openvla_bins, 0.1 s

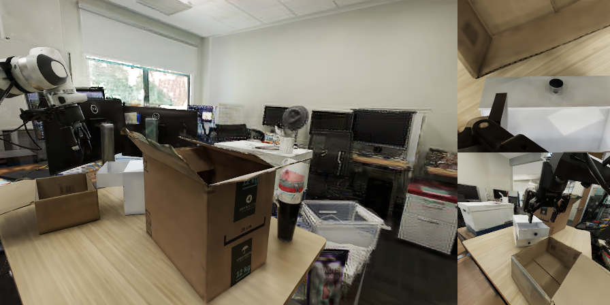R -512 4 790, 20 94 27, -27 -21 94, 88. Camera 410, 5 -98 -21

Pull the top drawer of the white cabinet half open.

done
